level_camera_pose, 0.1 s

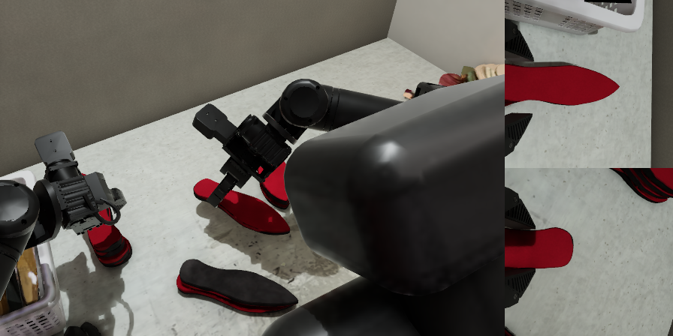R -70 689 567, -37 90 23, 53 0 85, 50. L -321 660 486, -24 88 40, 86 0 51, 65. Camera 766, 0 73 68, 100 0 0
R483672392463590523553500585050 L420665372476588540586500551065

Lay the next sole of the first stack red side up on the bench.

R479674385460590519543500590009 L420665372476588540586500551066
